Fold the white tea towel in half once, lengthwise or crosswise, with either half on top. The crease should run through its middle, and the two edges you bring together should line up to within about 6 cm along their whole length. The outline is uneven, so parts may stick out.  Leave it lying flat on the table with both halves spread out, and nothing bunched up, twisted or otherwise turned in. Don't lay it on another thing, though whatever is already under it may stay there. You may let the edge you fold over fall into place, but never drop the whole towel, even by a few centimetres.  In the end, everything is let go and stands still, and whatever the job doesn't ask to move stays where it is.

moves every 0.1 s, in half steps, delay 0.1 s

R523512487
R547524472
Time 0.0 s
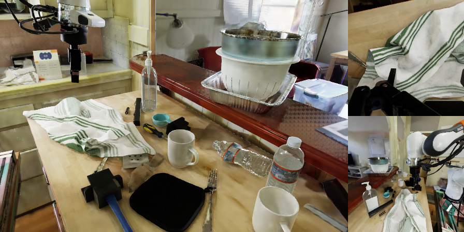C527 R423565430486599494461500592089e355462348

R554528468
R568538459500502497490
R575542455500504497490
R578546452502504496493
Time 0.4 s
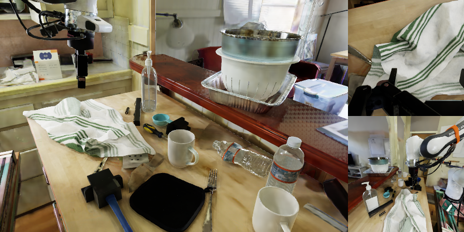C527 R430569426486599495463500593083e358462350

R580548451502506496489
R580550451502508493488
R578550450502508493488
R577554451501508492482
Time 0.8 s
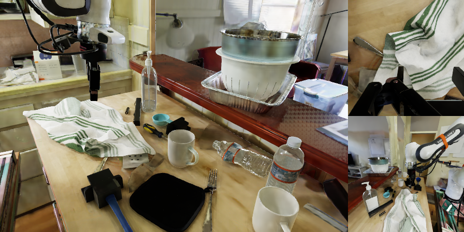C527 R441576420488599496467499595068e363461353

R575556452501510492486
R574556454501512492486
R572560455502512490481
R571564456502514490489
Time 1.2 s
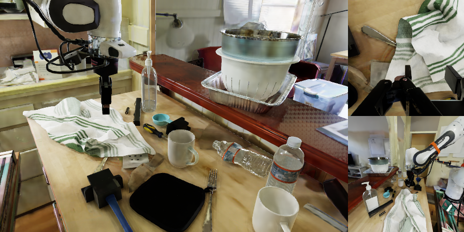C527 R452584413491600498474500596052e369461356

R568566456502514490490
R564572457501514492500
R558570463501512492500
R549566468500510494500
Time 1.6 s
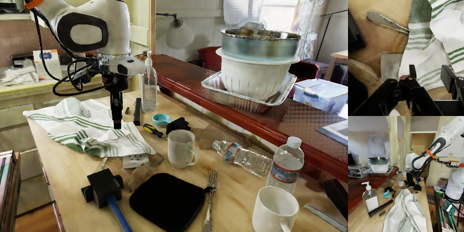C527 R461592408495600500480499598041e377461358

R538554474500510494500
R531546481499508496500
R524538484499504496500
R519530488
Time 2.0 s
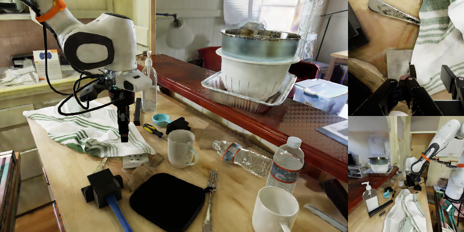C527 R467602404498600501484498599041e386462361

R518524490
R516520488
R516518488
R518518490
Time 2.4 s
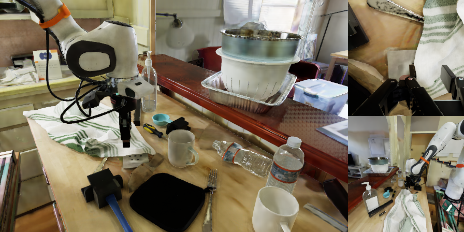C527 R468606403498600501484498599041e390463362

R518518490
R516514491
R515508492
R513504494
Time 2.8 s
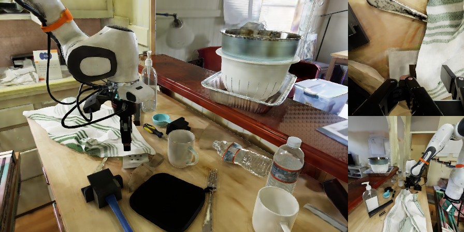C527 R469608403498600501485498599041e392463363

R514500495
R514498495
R512498495
R507500496
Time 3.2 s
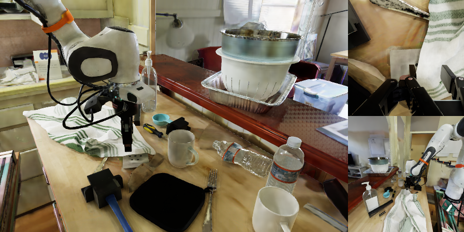C527 R470608402499600501484499599041e393464363

hold
hold
hold
hold
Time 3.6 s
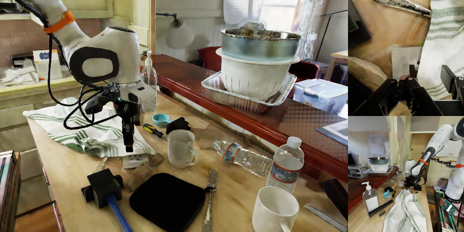C527 R470608402499600501485499599041e393464363

hold
R494504500
R490506501
R487510498500502500500
R486514499
R485518498
R483518499
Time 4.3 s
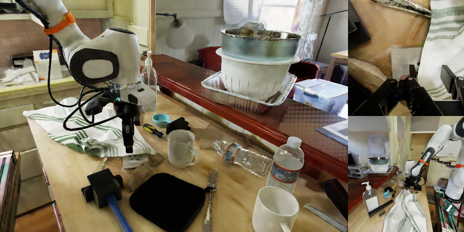C527 R470610402499600501486499599041e394464364

R485520498
R486520499
R486516499
R487518498
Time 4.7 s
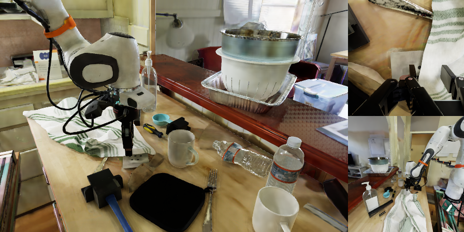C527 R470612402499600501486499599041e396465364

R487518498
R487518498
R487520498
R487524498
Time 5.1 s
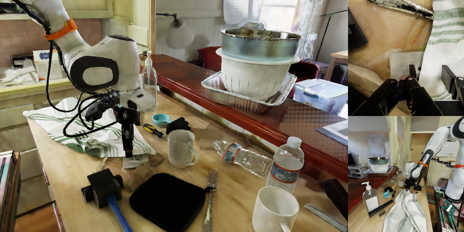C527 R470614402499600501486499599041e397465365

R486524496
R486528496
R485530495
R483530496
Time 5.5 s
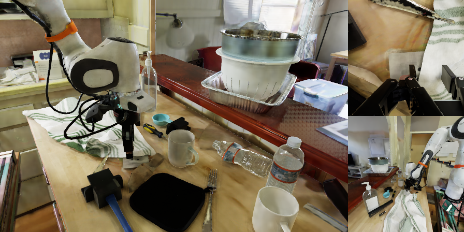C527 R470615402500600501486499599041e398465365

R483532496
R500500500500500500500
hold
R499498498
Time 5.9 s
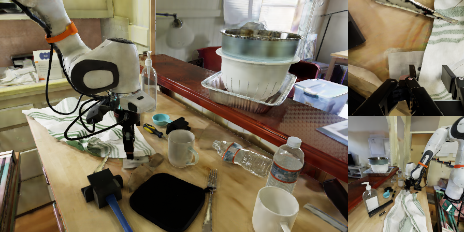C527 R471615402501600501486499599041e399466365

R496500498
R495500497498500501460
R495500497498500501460
R495502497498500501462
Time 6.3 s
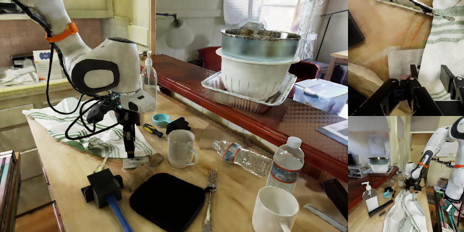C527 R471615403501600501486499599034e399466365

R490504495498500501472
R490504495500500503481
R489504499500500503491
R487504501500500503492
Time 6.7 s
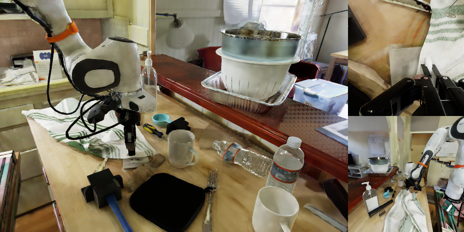C527 R472615402501600501486499599009e399466365

R487504501500500503492
R487504501500500503492
R489504499
R490502501
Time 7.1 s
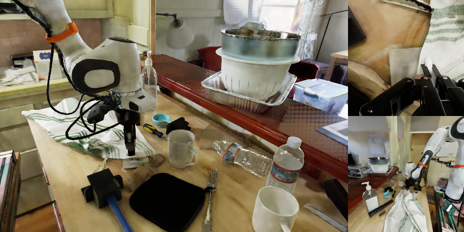C527 R472615402501600501486499599009e399466365

R490502501
R492502499
R492502499
R492502499
R492502499
R492502499
R492502499
R492502499
R492502499
R492502499
R492476499491500492492
R490450501483500483492
R487420503475500471492
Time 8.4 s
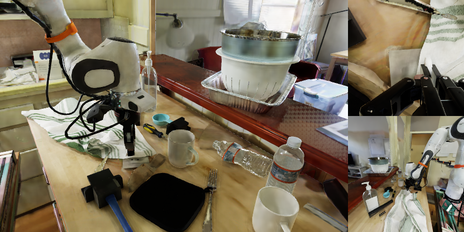C527 R471615402502600499486501599009e398465365

R488392505471500464492
R487374506470500457492
R485362508469502456492
R480360510469502453492
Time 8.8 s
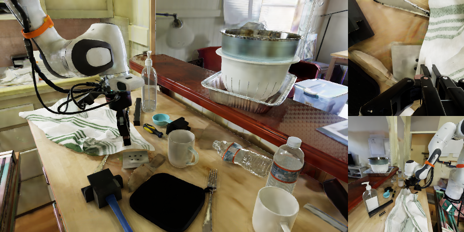C527 R468605404516597484486518597009e388463363

R477362513470502451492
R471366518472500450492
R466368522472500450492
R459372529472498450492
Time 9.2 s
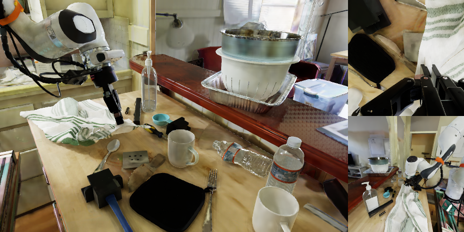C527 R463588408535588468492536593009e372461360

R455374534473496449492
R446376545476494449492
R441376554476492449492
R442388559480490453492
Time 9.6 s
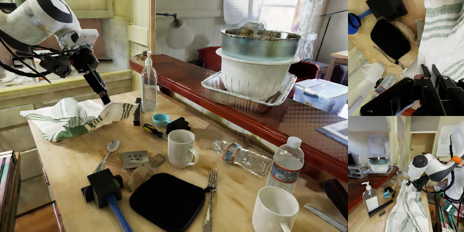C527 R453573413553573457501551586009e360461357

R445402562486488459492
R449414561490486464492
R472436546493490474492
R469442549496488477492
